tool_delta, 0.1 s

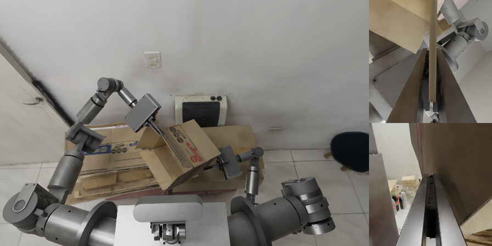R 115 1131 372, -95 0 -32, -32 1 95, 0. L -105 892 459, 68 26 -69, 68 -57 46, 2. Camera 1431, 0 87 50, 100 0 0

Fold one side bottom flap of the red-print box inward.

R508535524496500500500 L500500500500500500498
